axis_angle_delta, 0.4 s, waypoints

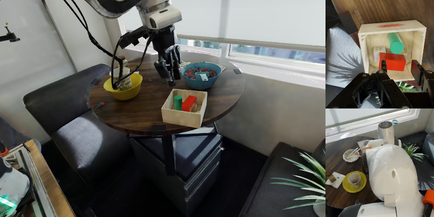R 564 -252 138, 7 -15 -99, 95 32 2, 43. Camera 214 -579 393, 52 60 -61, 69 -71 -12

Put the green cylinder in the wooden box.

position: -3.3 0.3 3.2; rotation: -0.25 0.89 -0.39 1.3; gripper: 8.8
